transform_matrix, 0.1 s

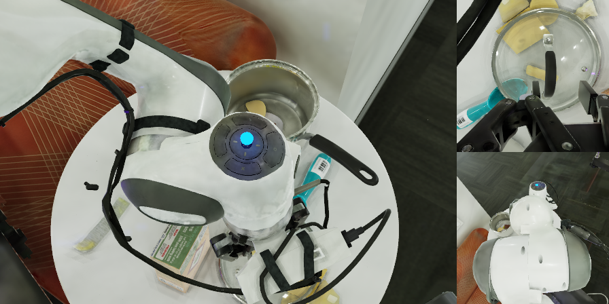R 488 -451 105, 14 0 -99, -95 29 -14, 46. Camera 253 -644 875, 34 39 -86, 75 -66 0
matrix: -0.286 -0.948 0.142 0.488 -0.957 0.289 0.000 -0.451 -0.041 -0.136 -0.990 0.105; gripper: 0.046

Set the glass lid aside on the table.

matrix: -0.287 -0.944 0.165 0.495 -0.955 0.294 0.022 -0.455 -0.069 -0.152 -0.986 0.090
